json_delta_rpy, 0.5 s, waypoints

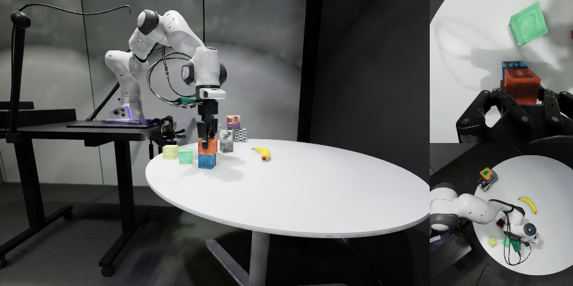R 514 -479 84, 0 0 -100, 31 95 0, 54. Camera 582 -1221 245, -6 98 -20, 100 6 0

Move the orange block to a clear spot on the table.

{"arm": {"position": {"x": 13.3, "y": 39.3, "z": 21.3}, "rotation": {"roll": 0.9, "pitch": 1.1, "yaw": 0.0}, "grip": 0.16}}
